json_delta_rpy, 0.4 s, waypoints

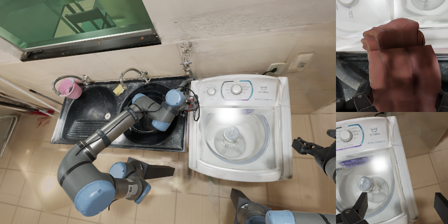R 369 -434 437, 50 2 -87, 0 -100 -2, 87. L 486 115 195, 23 12 -97, -96 -15 -24, 72. Camera 192 -156 1120, 23 35 -91, 30 -91 -28

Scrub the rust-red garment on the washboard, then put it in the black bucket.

{"right": {"position": {"x": -0.1, "y": 0.0, "z": 0.4}, "rotation": {"roll": 0.0, "pitch": -0.1, "yaw": 0.0}, "grip": 1.00}, "left": {"position": {"x": -47.1, "y": 228.5, "z": 46.4}, "rotation": {"roll": 5.8, "pitch": 0.1, "yaw": 0.9}, "grip": 0.37}}
